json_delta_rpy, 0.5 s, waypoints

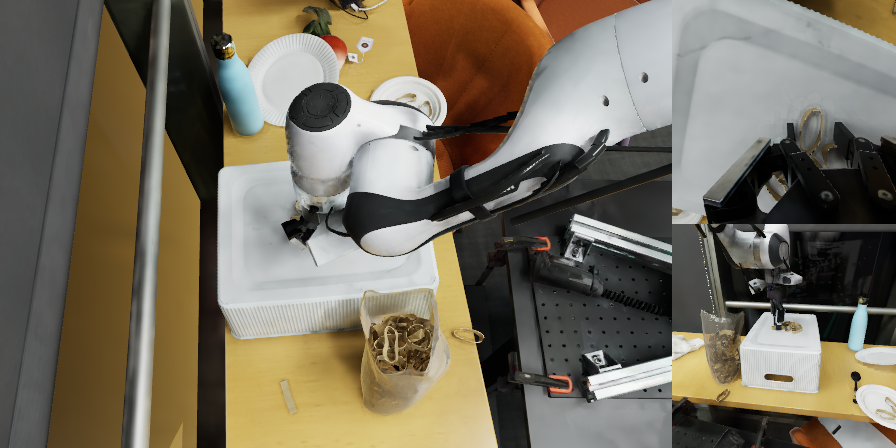R 683 -43 169, 0 1 -100, 87 50 0, 47. Camera 640 332 985, 4 -44 -90, -100 -6 -1

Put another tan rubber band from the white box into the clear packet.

{"arm": {"position": {"x": -0.6, "y": -0.4, "z": -1.6}, "rotation": {"roll": -0.3, "pitch": 0.0, "yaw": -0.3}, "grip": 0.03}}
